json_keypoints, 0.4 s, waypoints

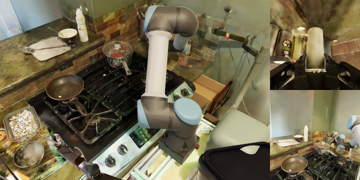R 560 656 301, 50 64 -58, -79 62 1, 36. Camera -534 -210 1052, 52 50 -69, 69 -72 0
{"arm": {"points": [500.4, 579.0, 371.0, 582.0, 638.9, 300.8, 538.0, 673.3, 301.2]}}

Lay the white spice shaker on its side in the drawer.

{"arm": {"points": [482.0, 566.4, 391.9, 562.9, 625.5, 322.6, 531.3, 653.6, 322.6]}}
